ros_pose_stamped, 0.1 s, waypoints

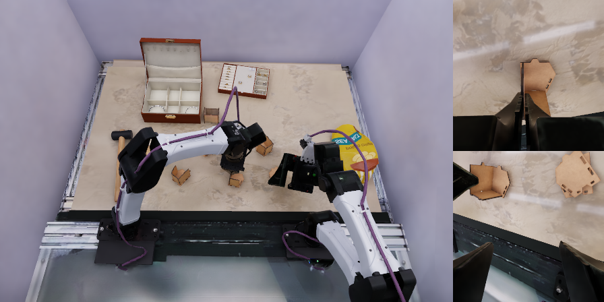R 145 -189 118, 41 51 -76, 6 -84 -53, 79. L 206 -30 64, 25 -5 -97, -22 -98 -1, 2. Camera -193 -7 960, 47 0 -88, 3 -100 2
right_pose: {position: {x: 0.1447, y: -0.1890, z: 0.1177}, orientation: {x: -0.937, y: 0.032, z: -0.210, w: 0.277}}
right_gripper: {position: 0.0791}
left_pose: {position: {x: 0.2065, y: -0.0304, z: 0.0637}, orientation: {x: 0.986, y: -0.109, z: 0.126, w: 0.011}}
left_gripper: {position: 0.0025}

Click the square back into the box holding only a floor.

right_pose: {position: {x: 0.1441, y: -0.1894, z: 0.1174}, orientation: {x: -0.938, y: 0.033, z: -0.208, w: 0.276}}
right_gripper: {position: 0.0793}
left_pose: {position: {x: 0.2070, y: -0.0314, z: 0.0674}, orientation: {x: 0.984, y: -0.108, z: 0.137, w: 0.025}}
left_gripper: {position: 0.0000}
